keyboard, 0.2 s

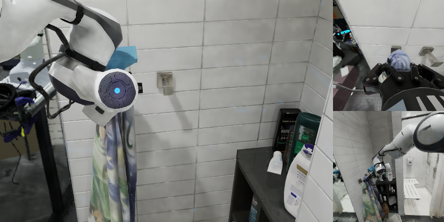R -144 422 887, -16 42 89, 98 0 18, 52. Camera 860, 0 48 88, 100 0 0

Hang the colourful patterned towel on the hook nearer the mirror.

> a1 f2 w5 x40
